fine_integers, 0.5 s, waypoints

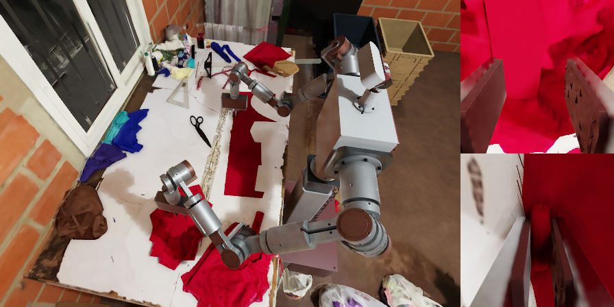R 497 -394 12, 0 0 -100, -100 -5 0, 9. L 600 325 139, 0 0 -100, -100 3 0, 30. Camera 321 656 1183, 10 -54 -83, -98 -19 0
49749,-39432,1187,22758,-21570,3,877,60029,32454,13900,-21839,22527,29,3031

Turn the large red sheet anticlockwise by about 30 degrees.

58304,-33029,1654,25657,-17969,-42,0,60046,32440,13923,-21826,22531,25,3022
